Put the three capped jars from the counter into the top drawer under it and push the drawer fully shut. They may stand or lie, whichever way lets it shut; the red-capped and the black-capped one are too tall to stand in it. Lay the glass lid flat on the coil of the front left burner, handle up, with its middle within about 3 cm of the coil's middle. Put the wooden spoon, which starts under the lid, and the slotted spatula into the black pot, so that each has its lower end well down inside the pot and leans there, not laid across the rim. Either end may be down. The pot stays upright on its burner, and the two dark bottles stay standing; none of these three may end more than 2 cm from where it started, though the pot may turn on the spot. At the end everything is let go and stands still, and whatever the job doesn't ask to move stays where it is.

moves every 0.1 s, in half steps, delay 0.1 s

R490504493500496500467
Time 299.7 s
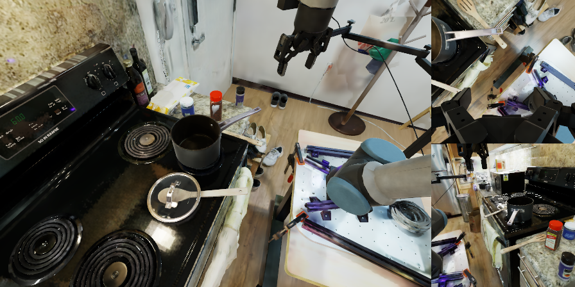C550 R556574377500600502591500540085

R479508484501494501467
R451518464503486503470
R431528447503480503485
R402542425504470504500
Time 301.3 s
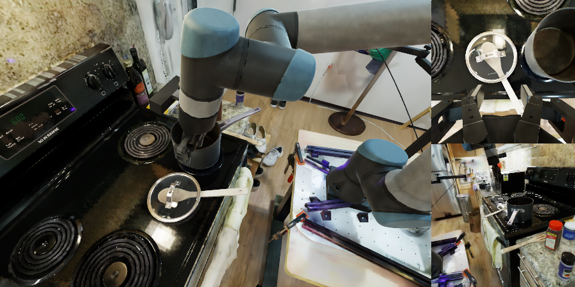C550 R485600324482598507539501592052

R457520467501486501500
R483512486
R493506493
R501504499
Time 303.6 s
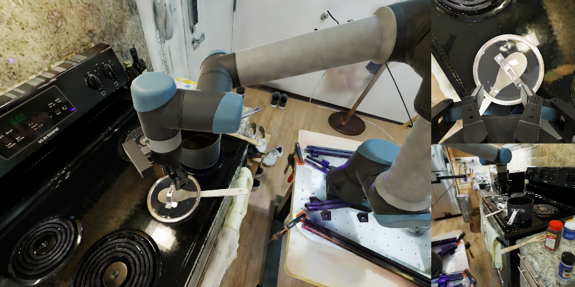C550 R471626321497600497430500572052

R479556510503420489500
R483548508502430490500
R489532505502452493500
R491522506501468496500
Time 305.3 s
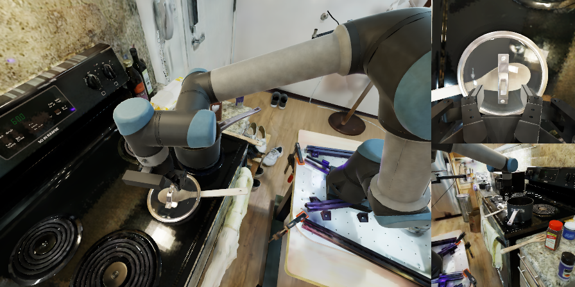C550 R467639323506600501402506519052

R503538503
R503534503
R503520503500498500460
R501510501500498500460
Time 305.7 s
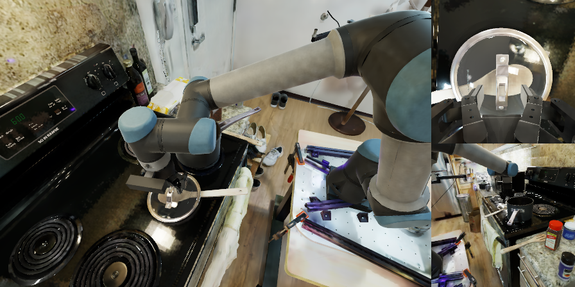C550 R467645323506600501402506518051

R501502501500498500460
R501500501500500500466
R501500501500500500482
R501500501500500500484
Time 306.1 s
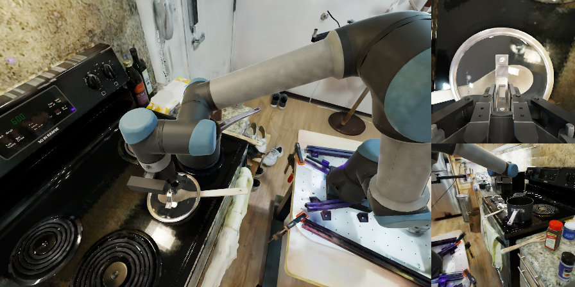C550 R467646323506600501402506518017

R501500501500500500484
R501500501500500500484
R500488500
R500476497
R496450487500502500490
R490430479500504500490
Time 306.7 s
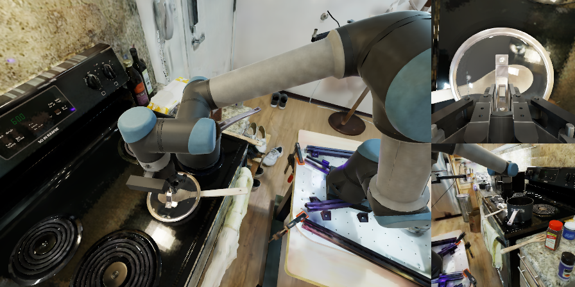C550 R467644323507600501402506518017

R474434450500514503490
R461454429500520506490
R446476396500530506490
R441488382501536504490
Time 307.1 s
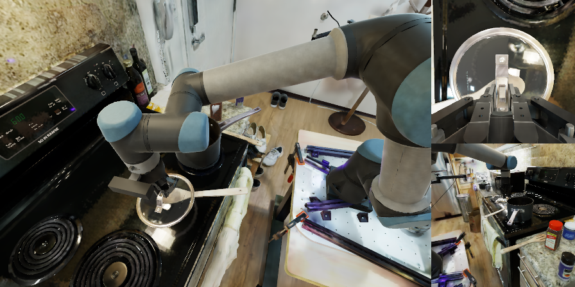C550 R462635314506600500404505527017

R434494369501540504490
R434496369500540506490
R433496370500540506490
R434498369500540503490
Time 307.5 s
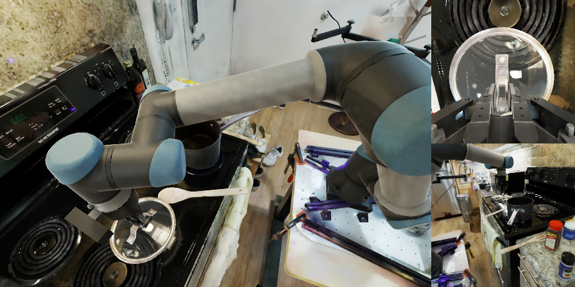C550 R449634289502600500414502552017

R441500385500536503490
R449502399500530503490
R466512430500522503490
R477520450500514503490
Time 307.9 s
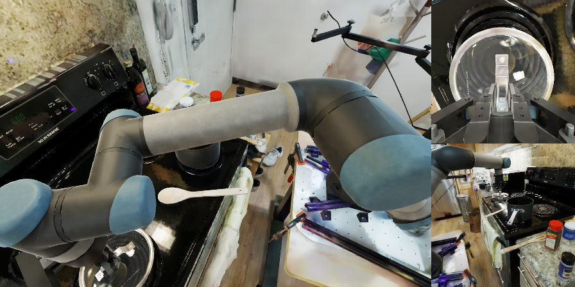C550 R440635272501600500425501567017

R488528476500508500490
R490530484
R496528493
R499526496
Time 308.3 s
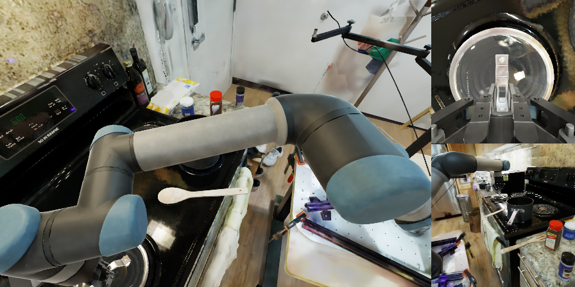C550 R438640267501600500429501570017

R500514497
R500506497
hold
hold
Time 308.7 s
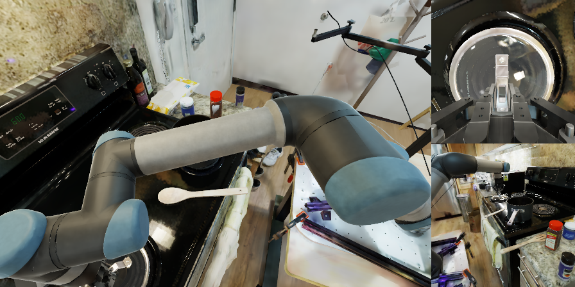C550 R438643267501600500429501570017

R499496499
R499496499
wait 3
R499498499500500503526
R499498499500500503526
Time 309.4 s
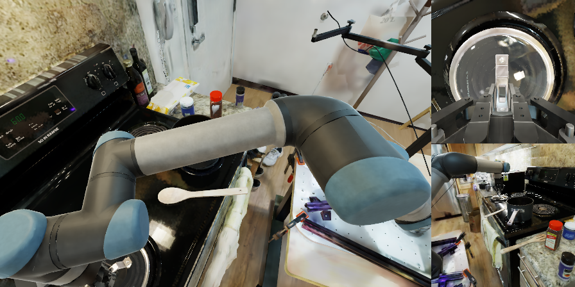C550 R438643267501600500429501570017

R500498500500500500526
R500496500500500500515
R500486500
R500476500
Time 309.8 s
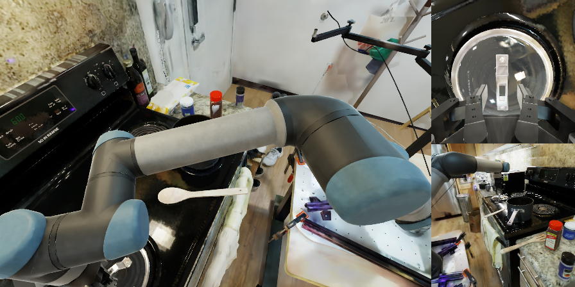C550 R438642266500600500429500570042

R503450503
R506434506
R514448514500506500500
R519472523499508501500
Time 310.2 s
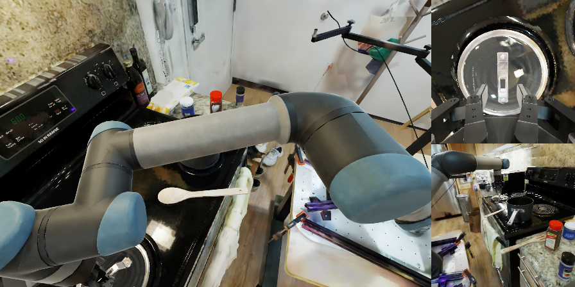C550 R439635267500600500429500571042

R542496546499516504500
R556502563499522504500
R582508587497532506500
R592510600497536506500
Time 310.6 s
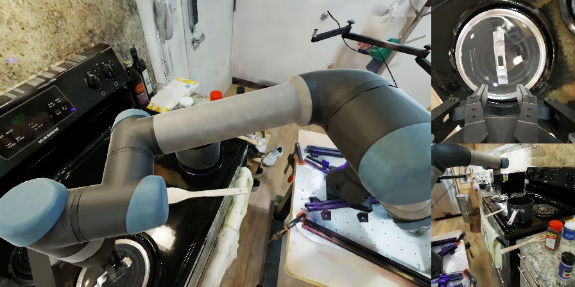C550 R446634275499600499437500578042

R606512612497540508500
R606512615497542508500
R607512616497542508500
R606514615496540507500
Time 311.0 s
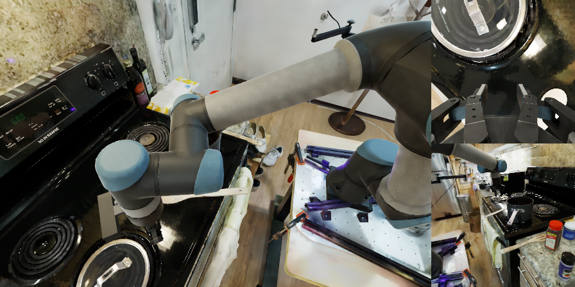C550 R465637294494600498458499591042

R604514613496540507500
R603514612496540507500
R589512597498536507500
R575510580499530504500
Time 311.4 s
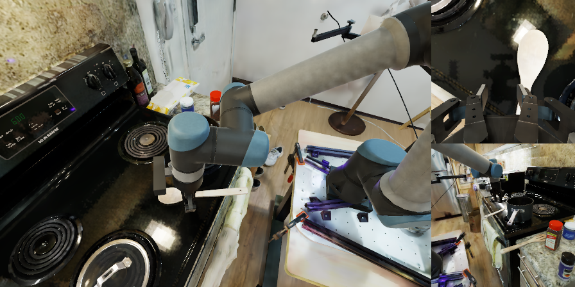C550 R484640315489599498482500598042

R550508554499520504500
R533504537499512501500
R514502517
R507500507
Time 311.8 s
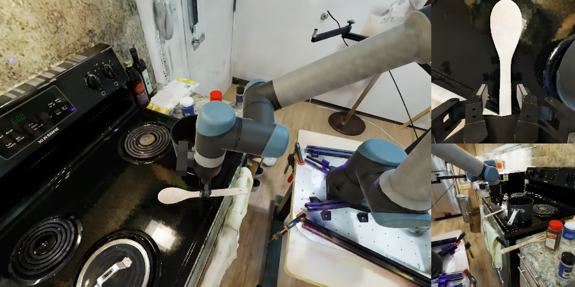C550 R492641324486599499494500600042

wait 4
R500510500
R499520501
R496532501
R496538501
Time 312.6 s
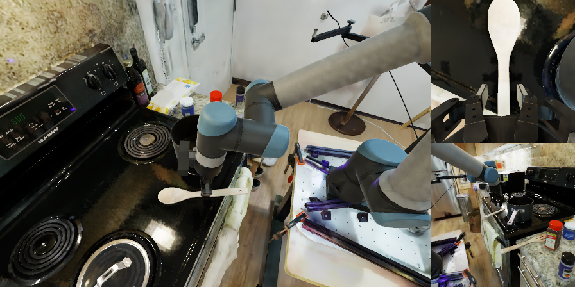C550 R493643325486599499494500600042

R494544500
R494544500
R494540500
R497536500
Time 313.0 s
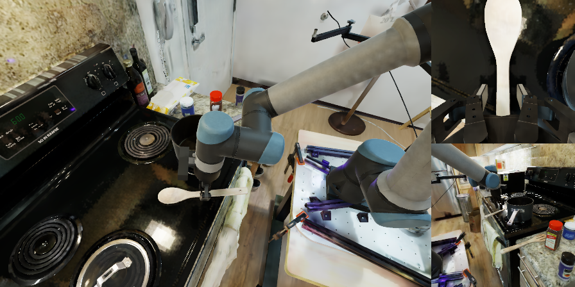C550 R492649325486599499494500600042

R500524500500500500460
R500514500500500500460
R500506500500500500461
R500504500500500500476
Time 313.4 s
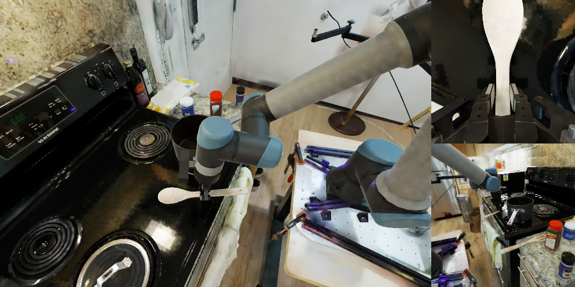C550 R492653325486599499494500600022

R500504500500500500481
R500504500500500500481
R500504500500500500481
hold
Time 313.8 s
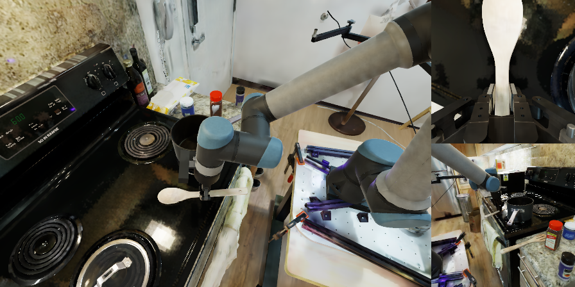C550 R491653325486599499494500600020

hold
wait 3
R501490499
R501476499
R503450506500504497490
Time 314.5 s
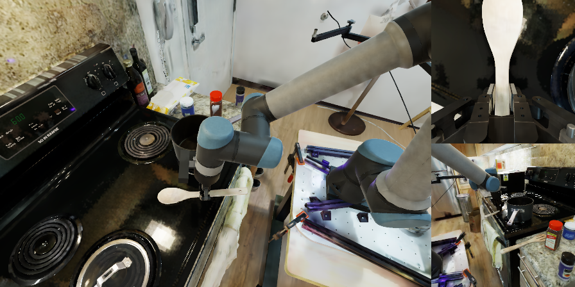C550 R492652325486599499494500600020

R503430511501508499490
R504396521500516500490
R505374528500520503490
R508358540499524499490
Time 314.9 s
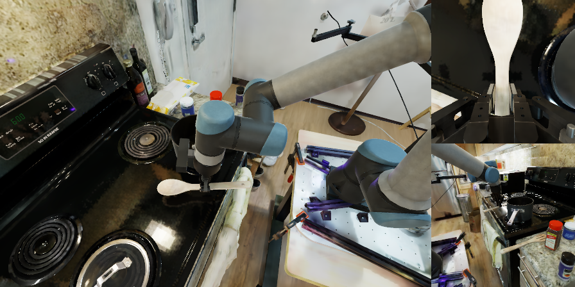C550 R493639327487599500501500600020

R513358545500526497490
R526370567497536486490
R536382583496546479490
R535418602489552460490
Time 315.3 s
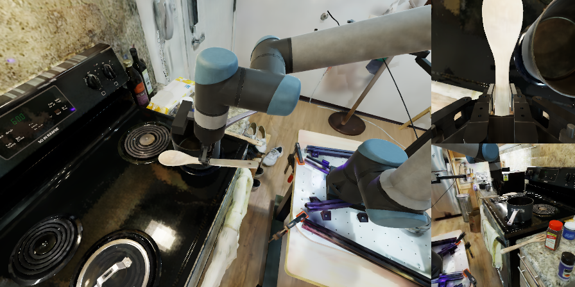C550 R496616337493600501520501598020

R531446609484554449490
R504498599474544436490
R480530583467534432490
R461558552467520443490
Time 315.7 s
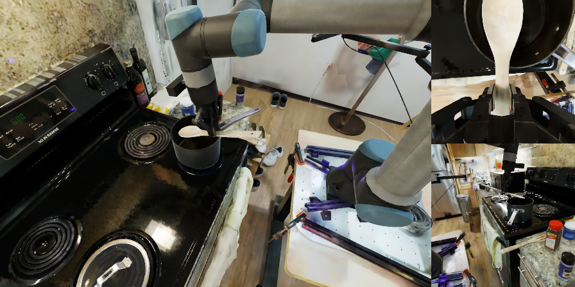C550 R500610355526596486548499587020

R461562532471514456490
R472556511481506474490
R482546507488502484490
R493534501496500496490
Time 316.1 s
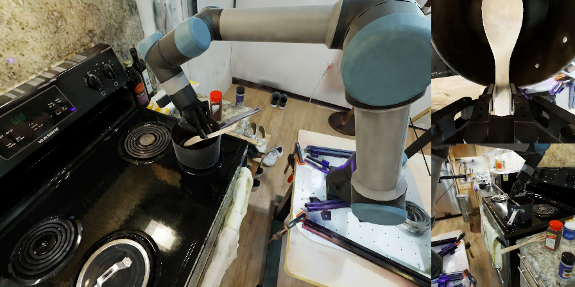C550 R495621360548582469555500583020

R496530501
R497518500
R497508500
hold
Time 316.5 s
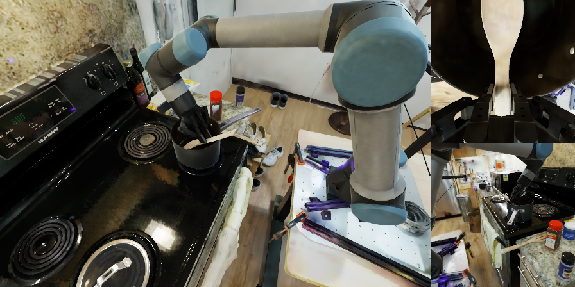C550 R494625360549581468555500583020

hold
R500500500500500500520
R500500500500500500520
R500498500500500500520
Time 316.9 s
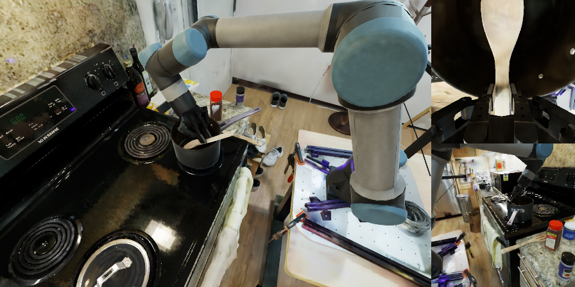C550 R494625360549581468555500583024

R500498500500500500512
R493486504
R486476508
R476454521499496501500
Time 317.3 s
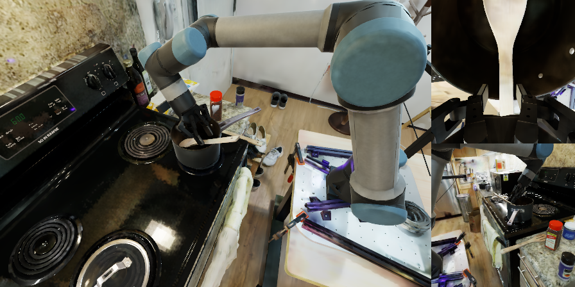C550 R493624361549581467555500583040

R473440529499492501500
R490450532496476504500
R512470527496466507500
R541486527493442513500
